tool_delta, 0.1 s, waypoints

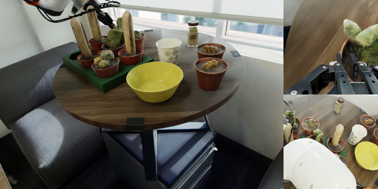R -176 297 995, 58 81 10, 46 -22 -86, 19. Camera 379, -7 59 80, 99 11 0

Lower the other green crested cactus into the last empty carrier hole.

R505496506499502501501
